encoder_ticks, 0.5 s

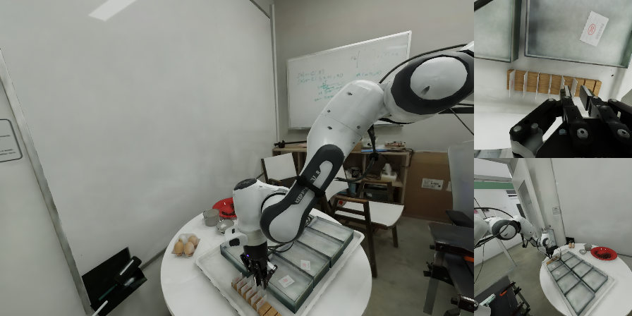R joints -2 61 16 -87 -21 140 -58, 645 142 87, -8 0 -100, -99 15 8, 21. Camera 400 572 628, 55 -80 -24, -83 -55 -9
2029,2737,2226,1060,1809,3639,1393,21

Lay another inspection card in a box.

2078,2707,2174,967,1805,3803,1527,21
